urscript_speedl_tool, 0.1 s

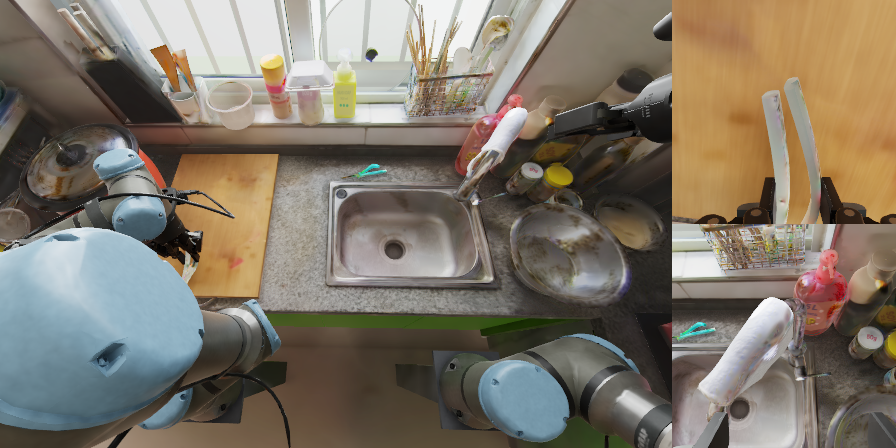R 374 332 318, 0 85 52, 100 1 -2, 88. L -407 709 250, 4 97 -26, 99 0 16, 31. Camera 941, -1 90 44, 100 2 0

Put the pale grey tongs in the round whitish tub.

speedl(in_tool([0.000, 0.000, 0.000, 0.00, 0.00, 0.00]), a=5) # right
rq_move(0) # right
speedl(in_tool([0.009, -0.006, -0.004, 0.00, 0.00, 0.00]), a=5) # left
rq_move(254) # left
